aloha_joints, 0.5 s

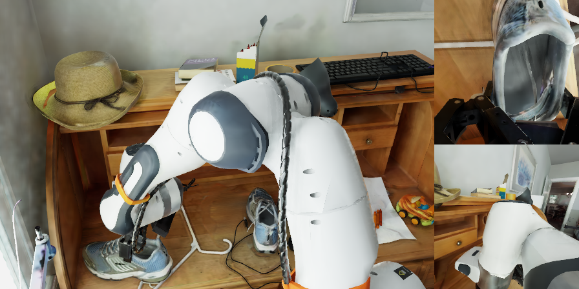R joints 21 28 9 -123 4 159 -41, 516 311 85, 7 16 -99, -90 43 0, 74. Camera -271 269 908, 82 -20 -54, -24 -97 0
[0.364, 0.480, 0.155, -2.152, 0.070, 2.779, -0.708, 0.83]

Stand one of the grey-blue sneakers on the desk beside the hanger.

[0.375, 0.484, 0.143, -2.145, 0.068, 2.774, -0.708, 0.38]
